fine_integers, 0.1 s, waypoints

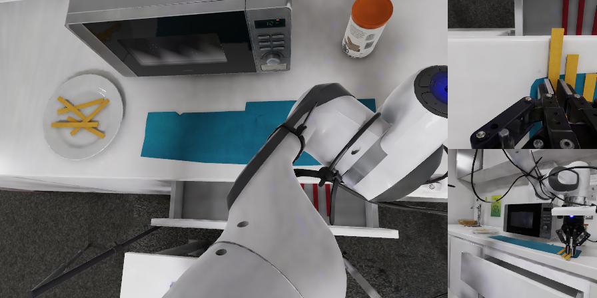R 429 -367 19, -3 0 -100, 0 100 0, 11. Camera 293 -198 714, 20 21 -96, 5 -98 -20
42879,-36713,1906,-7,-31158,-4,1145

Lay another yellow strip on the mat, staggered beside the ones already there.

43465,-37103,1974,117,-31344,-17,31
